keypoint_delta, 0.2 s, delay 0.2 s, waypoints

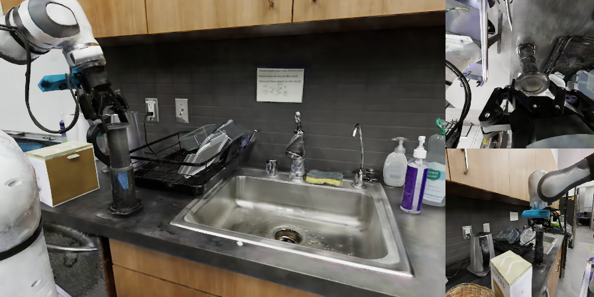R -287 146 715, 32 94 -8, 27 -1 96, 85. Camera 386, 0 27 96, 100 2 0

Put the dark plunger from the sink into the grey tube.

R500513502505500534483504458
